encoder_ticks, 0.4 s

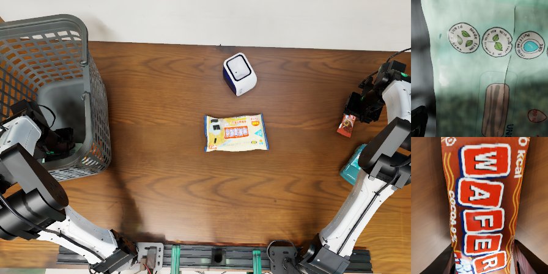R joints -26 146 124 -60 0 0, 468 -472 16, 11 -6 -99, -41 -91 1, 42. L joints 36 113 74 -50 -2 -67, 280 466 45, -2 4 -100, 97 23 -1, 85. Camera 69 44 819, 35 0 -94, 3 -100 1
1752,3715,3455,1364,2048,2046,42,2460,3337,2890,1473,2024,1285,85

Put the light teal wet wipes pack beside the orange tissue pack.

1751,3714,3442,1370,2045,2046,60,2460,3337,2889,1473,2024,1285,85
